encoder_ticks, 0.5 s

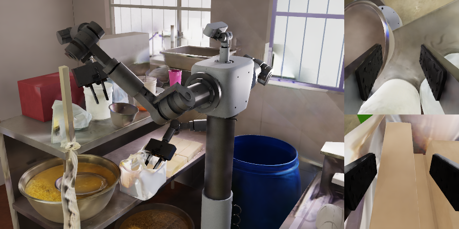R joints -70 86 49 -74 66 59 -71, 386 85 136, -2 82 -58, 100 4 2, 58. L joints -53 63 58 -78 28 -95 3, 433 355 599, -29 -8 -95, 38 90 -19, 41. Camera -756 1446 1102, 55 -76 -34, -81 -59 0
1254,3027,2602,1206,2799,2721,1239,58,1446,2769,2710,1165,2371,971,2082,41

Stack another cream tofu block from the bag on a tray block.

1257,3029,2601,1208,2798,2726,1248,56,1446,2762,2710,1154,2374,979,2080,40
